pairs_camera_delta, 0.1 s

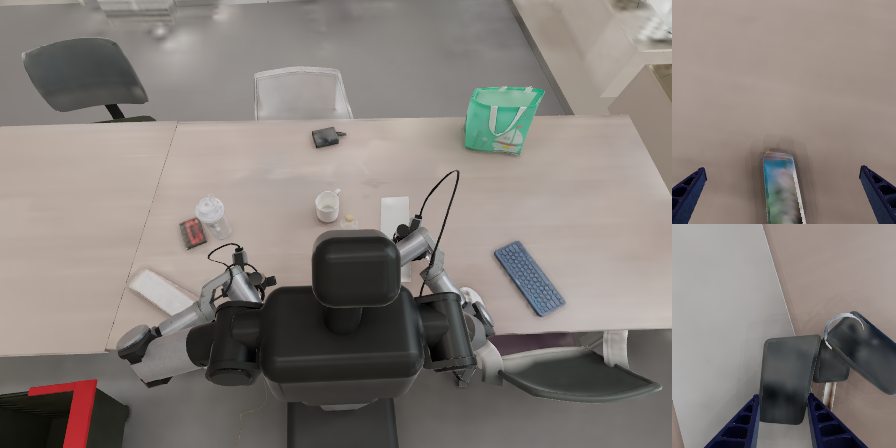R 256 97 1365, 13 5 99, 95 29 -14, 31. L -281 204 1263, -11 7 99, 97 -22 12, 102. Camera 1309, 1 -46 -89

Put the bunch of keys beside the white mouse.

R: position x=+8 y=+22 z=-11 rotation rx=-0.1 ry=+0.8 rz=+1.6 grip=-31 | L: position x=+0 y=+0 z=+0 grip=+1
